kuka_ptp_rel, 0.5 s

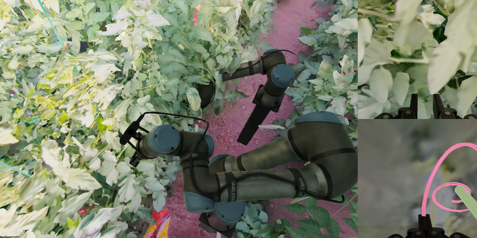R joints -63 -202 -51 6 107 -189, 638 -113 50, 16 42 -89, -65 72 23, 1. L joints -58 -55 -124 -68 75 30, 398 394 939, 47 -2 -88, -2 -100 2, 22. Camera 113 588 1715, 24 -44 -86, -88 -48 0

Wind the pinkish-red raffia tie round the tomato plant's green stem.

R: PTP_REL {A1 -0.21, A2 -2.50, A3 7.39, A4 -8.26, A5 5.74, A6 -44.06}
R: GRIP(0.0)
L: GRIP(21.8)
